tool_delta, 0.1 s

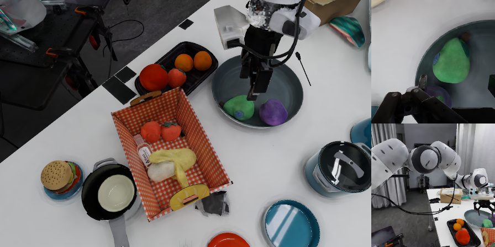R 144 485 352, -6 97 -25, -5 25 97, 82. Camera 577, -2 89 46, 100 2 0

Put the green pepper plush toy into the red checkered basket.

R494498533499499501500
